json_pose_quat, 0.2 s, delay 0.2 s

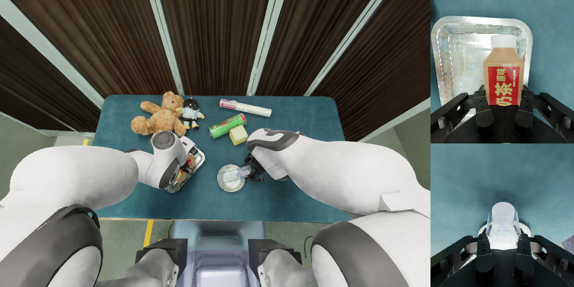R 388 -129 47, -12 48 -87, -97 -23 0, 36. L 410 164 41, 0 0 -100, -61 -79 1, 50. Camera 198 3 858, 38 1 -92, 0 -100 -1
{"right": {"position": [0.388, -0.129, 0.047], "rotation": [0.158, -0.760, 0.598, 0.201], "gripper": 0.036}, "left": {"position": [0.410, 0.164, 0.041], "rotation": [0.003, 0.946, -0.323, -0.001], "gripper": 0.050}}

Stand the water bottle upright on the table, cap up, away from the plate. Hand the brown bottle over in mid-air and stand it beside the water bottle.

{"right": {"position": [0.390, -0.165, 0.101], "rotation": [0.078, -0.778, 0.616, 0.097], "gripper": 0.000}, "left": {"position": [0.413, 0.152, 0.087], "rotation": [0.054, 0.934, -0.345, 0.075], "gripper": 0.011}}
